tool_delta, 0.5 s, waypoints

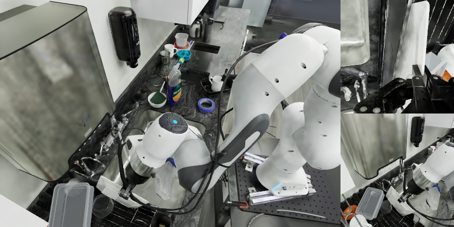R -156 644 251, -49 86 -13, -21 -27 -94, 7. Camera 867, 0 73 69, 100 0 0

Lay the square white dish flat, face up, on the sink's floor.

R460542354506507500493
